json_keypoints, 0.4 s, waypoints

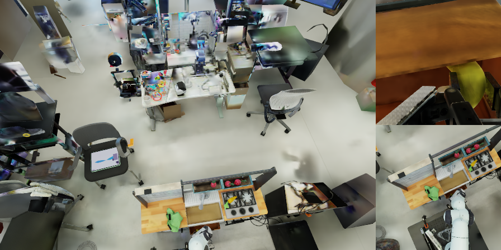R 443 -228 -233, 47 10 -88, 3 99 13, 26. Camera 420 -136 1851, 50 -5 -86, -9 -100 0
{"arm": {"points": [386.3, -239.5, -127.5, 441.9, -250.7, -235.7, 443.5, -205.1, -229.8]}}

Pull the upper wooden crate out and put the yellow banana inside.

{"arm": {"points": [382.6, -220.5, -141.1, 440.0, -218.2, -247.0, 440.2, -198.2, -244.5]}}
